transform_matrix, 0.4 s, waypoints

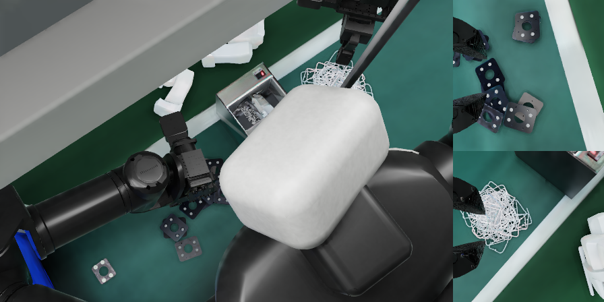R 303 -366 143, 1 0 -100, 67 -75 0, 40. L 237 90 55, -2 8 -100, -26 -96 -7, 51. Camera 73 110 1128, 19 -13 -97, -57 -82 0
right matrix: 0.746 0.665 0.005 0.303 0.666 -0.746 -0.002 -0.366 0.003 0.005 -1.000 0.143; gripper: 0.040
left matrix: 0.964 -0.263 -0.021 0.237 -0.261 -0.962 0.081 0.090 -0.042 -0.073 -0.996 0.055; gripper: 0.051

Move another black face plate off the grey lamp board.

right matrix: 0.746 0.666 0.004 0.304 0.666 -0.746 -0.001 -0.366 0.002 0.004 -1.000 0.143
left matrix: 0.877 -0.481 -0.002 0.258 -0.478 -0.871 0.113 0.010 -0.056 -0.099 -0.994 0.041
